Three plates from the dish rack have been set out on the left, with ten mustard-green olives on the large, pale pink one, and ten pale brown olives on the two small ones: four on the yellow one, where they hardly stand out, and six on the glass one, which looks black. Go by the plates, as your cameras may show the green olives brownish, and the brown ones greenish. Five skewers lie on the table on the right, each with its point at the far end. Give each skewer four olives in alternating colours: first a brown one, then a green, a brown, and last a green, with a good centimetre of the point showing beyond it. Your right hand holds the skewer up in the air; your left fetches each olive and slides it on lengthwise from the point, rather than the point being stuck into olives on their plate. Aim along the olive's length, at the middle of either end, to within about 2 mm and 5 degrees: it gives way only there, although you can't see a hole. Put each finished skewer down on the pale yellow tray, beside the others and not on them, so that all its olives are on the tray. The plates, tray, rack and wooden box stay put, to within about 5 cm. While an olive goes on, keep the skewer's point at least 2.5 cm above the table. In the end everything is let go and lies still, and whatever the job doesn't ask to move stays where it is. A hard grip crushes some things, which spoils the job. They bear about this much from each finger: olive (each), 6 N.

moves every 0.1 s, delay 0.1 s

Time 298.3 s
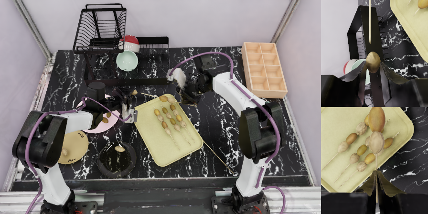C559 R523707382440578518527499596002 L473707396579535550486590459022

L502497500502503499500
L502497500
L501497500
L500498501
hold
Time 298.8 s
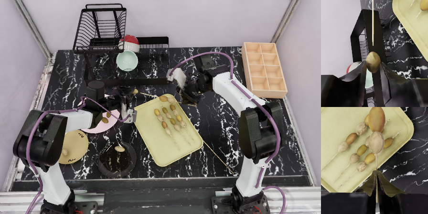C559 R523707382440578518527499596002 L474706396581533548486591461022

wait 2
L502501500
L504501499500500500500
L506501499
L507501498500501500500
L506502499
L505502499
L505502499
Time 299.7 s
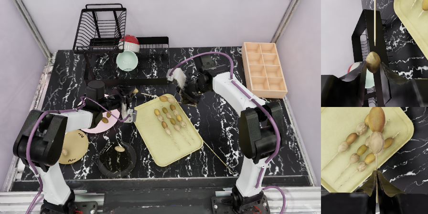C559 R523707382440578518527499596001 L474706396582532548486592462022

L504502498
L504502498
L504502498
L504502498
L503503499
L501502500
L499502501
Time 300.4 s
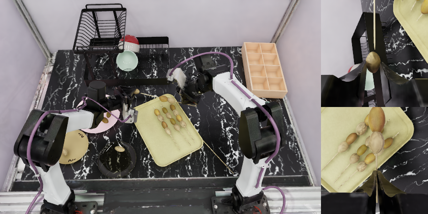C559 R523707382440578518527499596001 L476706396582532547486591462022

hold
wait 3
L503500499500500500500
L506500497500501500500
L509499496
L509498497
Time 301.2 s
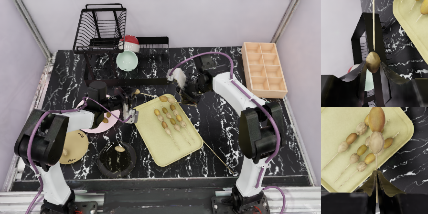C559 R523707382440578518527499596001 L476706396582532547486591462022

L509498499500498499500
L508497500500496498500
L513500497499496498500
L516503493498497498500
L514503492
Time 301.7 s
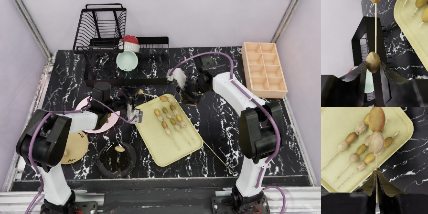C559 R523707382440578518528498596002 L480706395581532549487591461022

L511502492
L506501493
L503500494
L503500494
L503501494
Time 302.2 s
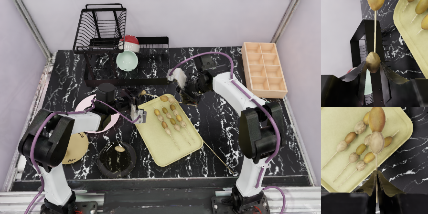C559 R524707382440578519528498596001 L482707395580532550488591460022

L503501495
L502501496
L500501497
L499502498
L500502498
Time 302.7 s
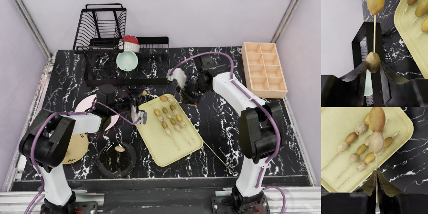C559 R523707382440578518528499596002 L483706394581531550489592462022

L500502498
L500501498
L500501498
L500501499
hold
hold
hold
L499501499
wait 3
L501500500500499501500
L503500501500497500500
L511500499500497500500
L518499498500497500500
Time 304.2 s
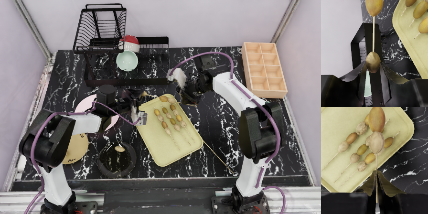C559 R523707381440578518528499596002 L484707393581531549489591460022

L527499495
R500499502 L533498493
R500499503 L534497494502499500500
R499498504 L534496496
R499498505 L528495499502501499500
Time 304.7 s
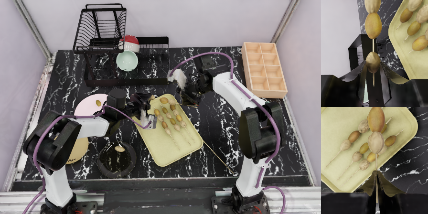C559 R524708380440578516527501596001 L493708389580534549487590459022

R498498506 L524495500502501498500
R499498506 L514494501502500498514
R499498505 L509494500502500498508
R499498504 L503494495501498499505
L494492493500494499500
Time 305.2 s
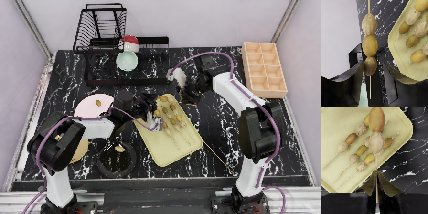C559 R523707382439577519527498596001 L498708387581534548487590459032

R500501498 L478495486496486500500
R500500498 L464496481492478501500
R500500498499500501500 L445501480487466502500
R501501497 L432504481484457502500
R501501497499500502500 L420510481481449500500
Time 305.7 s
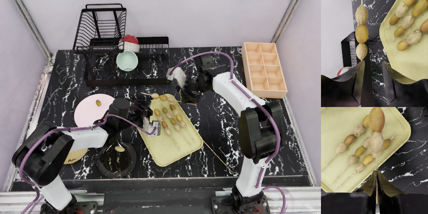C559 R523707383439577520527497596001 L489707378572540557494586449030

R500501497499500503500 L413515480479444499500
R500502496499500504500 L414518482478440496500
R501503494498500504500 L419518483479438494500
R503503493498501503500 L433517487481438490500
R504501493498501503500 L444515490482438488500
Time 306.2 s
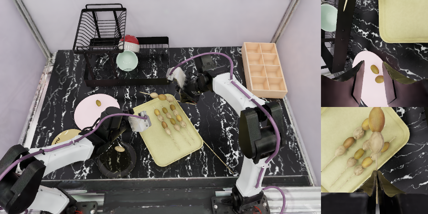C559 R522707383437575520527496596001 L463711370532556577534569436030

R504500494498501502500 L459507499487438485500
R504498494498501502500 L470503505490438483500
R504497494 L473507506492437482500
R503498494 L472509505494437482500
R503498494 L471508506497437481500
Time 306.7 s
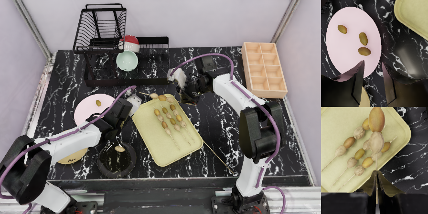C559 R522708383436574520527498596001 L454715370494570572581545463030

R502496495 L469506508501436481500
R501495497 L469506509505436481500
R500496498 L470506509507437482500
L472507510510441484500
R500502499 L472507511511444486500
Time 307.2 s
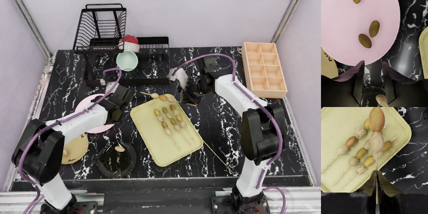C559 R523707382435573520528498596001 L447718372470578555595517528030

R501503499 L475509511511452491500
R501502499 L478510510510460494500
R501502499 L481509508508471499500
R501502499 L484508506506479502500
R500502499 L485503507505487505500
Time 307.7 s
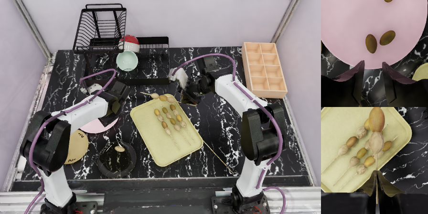C559 R523707382435574520528498596001 L443724373459581542571499570030

L486500508504492506500
L486497508503495507500
L486496508502496508500
L486496508502497508500
L485497508502497508500
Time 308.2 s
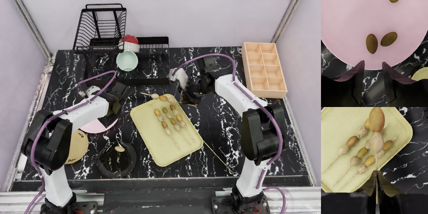C559 R523707382435574520528499596001 L443725373458581541566497575030

L486497506502498508500
L489498503501498507500
L494497502501499505500
L497498502
hold
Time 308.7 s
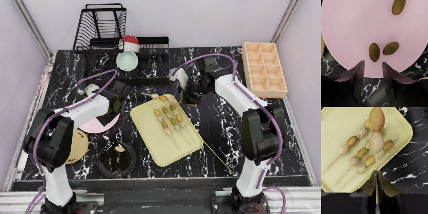C559 R523707382435574520528499596001 L439724375451577541564500577030

hold
L502501499
L502501499
L502501499
L502501499
L502501499
L502501499
L501502499500499499500
L501503499500498499500
L501506501500497499500
